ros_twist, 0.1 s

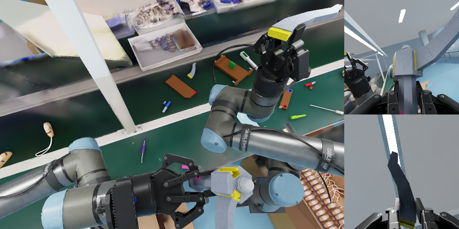R 229 -181 762, 7 16 98, 87 48 -14, 31. L -27 -36 634, 14 -98 14, -94 -17 -29, 32. Camera -80 39 1008, 46 1 -89, -1 -100 -2

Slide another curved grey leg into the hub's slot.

right_twist: {linear: {x: -0.121, y: 0.162, z: 0.082}, angular: {x: -0.79, y: -0.08, z: 0.40}}
right_gripper: {position: 0.000}
left_twist: {linear: {x: 0.000, y: 0.000, z: 0.000}, angular: {x: 0.00, y: 0.00, z: 0.00}}
left_gripper: {position: 0.000}
